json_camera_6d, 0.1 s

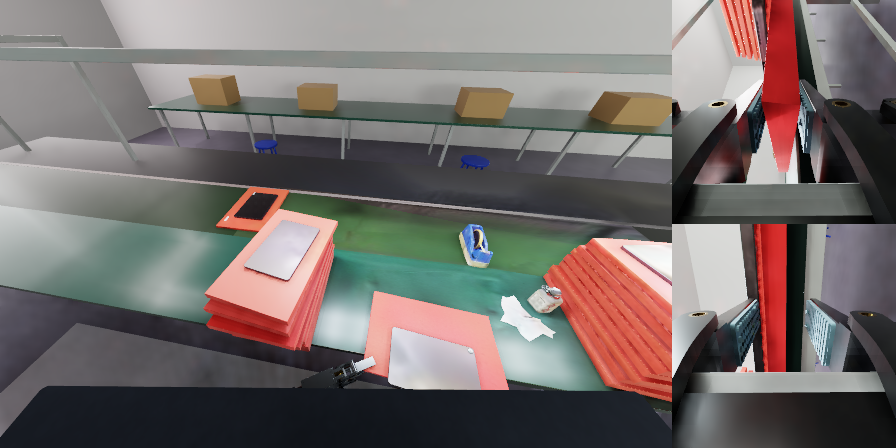R 264 504 593, 26 -63 73, -1 76 65, 38. L 102 432 665, 94 -23 26, 0 76 65, 21. Base. Camera 771, 0 -76 -65
{"right": {"position": [0.264, 0.504, 0.593], "rotation": [0.966, 0.174, -0.193, -0.005, 0.756, 0.654], "gripper": 0.038}, "left": {"position": [0.102, 0.432, 0.665], "rotation": [0.348, 0.614, -0.708, -0.001, 0.756, 0.655], "gripper": 0.021}, "base": [0.000, 0.000, 0.000]}

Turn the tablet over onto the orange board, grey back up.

{"right": {"position": [0.267, 0.496, 0.601], "rotation": [0.966, 0.173, -0.194, -0.004, 0.757, 0.653], "gripper": 0.040}, "left": {"position": [0.102, 0.434, 0.666], "rotation": [0.348, 0.611, -0.711, -0.001, 0.759, 0.651], "gripper": 0.000}, "base": [0.000, 0.000, 0.000]}
